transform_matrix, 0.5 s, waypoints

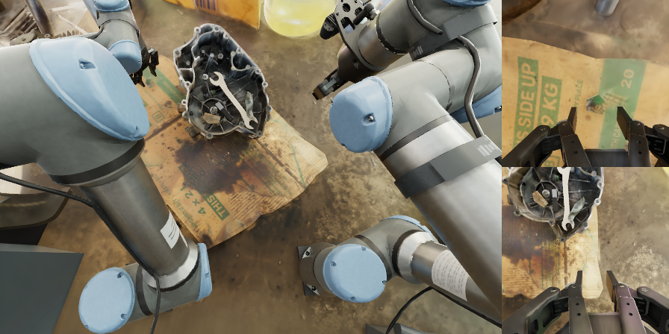R 410 -241 326, 30 15 -94, 57 -82 5, 33. L 697 282 93, 14 10 -99, 76 -65 4, 56. Camera 54 -18 755, 37 -7 -93, -9 -100 3
right matrix: 0.764 0.573 0.297 0.410 0.555 -0.818 0.150 -0.241 0.329 0.050 -0.943 0.326; gripper: 0.033
left matrix: 0.639 0.757 0.140 0.697 0.751 -0.652 0.100 0.282 0.167 0.042 -0.985 0.093; gripper: 0.056

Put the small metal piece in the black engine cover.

right matrix: 0.764 0.573 0.296 0.410 0.556 -0.818 0.150 -0.241 0.328 0.050 -0.943 0.326
left matrix: 0.692 0.708 0.141 0.700 0.703 -0.705 0.094 0.284 0.166 0.034 -0.986 0.069; gripper: 0.055
